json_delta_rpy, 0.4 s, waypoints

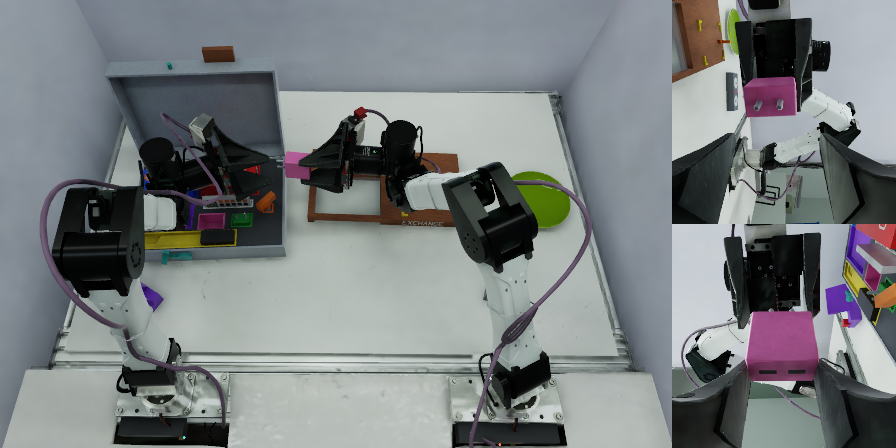R 393 67 196, 9 100 0, -7 1 -100, 48. L 386 151 206, 42 -91 -3, 1 -3 100, 68. Camera -166 6 976, 49 0 -87, 1 -100 0

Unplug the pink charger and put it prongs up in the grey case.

{"right": {"position": {"x": -0.5, "y": 1.4, "z": 5.4}, "rotation": {"roll": 1.0, "pitch": -2.5, "yaw": 0.1}, "grip": 0.40}, "left": {"position": {"x": -0.7, "y": 0.0, "z": -0.8}, "rotation": {"roll": -0.1, "pitch": 0.5, "yaw": 0.0}}}
